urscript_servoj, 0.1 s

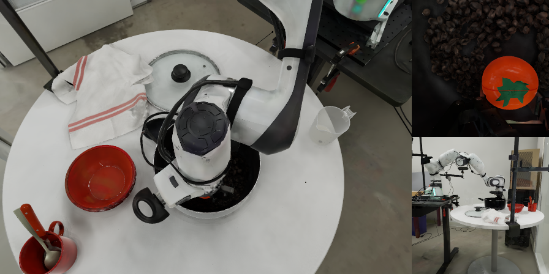R joints -13 68 25 -76 -36 137 -9, 707 83 24, 0 0 -100, -54 84 0, 54. Camera 819 209 663, -31 -33 -89, -73 69 0
servoj([-0.2284, 1.1805, 0.4408, -1.3333, -0.6217, 2.3894, -0.1513])
rq_move(99)

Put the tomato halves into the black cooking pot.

servoj([-0.2323, 1.1671, 0.4426, -1.3518, -0.6210, 2.3861, -0.1469])
rq_move(216)
